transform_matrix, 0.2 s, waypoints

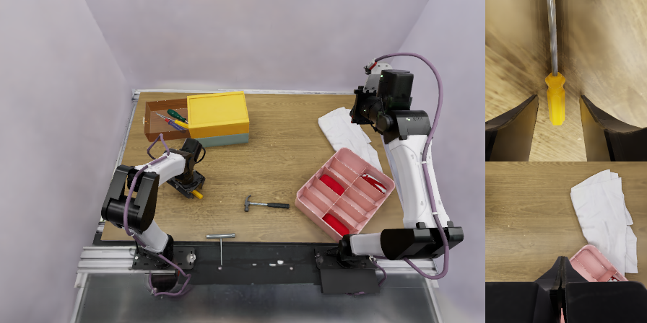R 368 -289 340, 81 3 -58, 4 -100 0, 0. L 249 227 15, 12 13 -98, 80 -60 2, 43. Camera -156 50 961, 49 -1 -87, 0 -100 1
right matrix: 0.580 0.039 0.813 0.368 0.024 -0.999 0.031 -0.289 0.814 0.002 -0.581 0.340; gripper: 0.000
left matrix: 0.586 0.801 0.124 0.249 0.791 -0.598 0.126 0.227 0.175 0.024 -0.984 0.015; gripper: 0.043

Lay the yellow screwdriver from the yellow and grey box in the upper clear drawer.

right matrix: 0.582 0.039 0.812 0.368 0.024 -0.999 0.030 -0.289 0.813 0.002 -0.582 0.340
left matrix: 0.587 0.801 0.116 0.248 0.790 -0.598 0.135 0.229 0.177 0.012 -0.984 0.013; gripper: 0.000
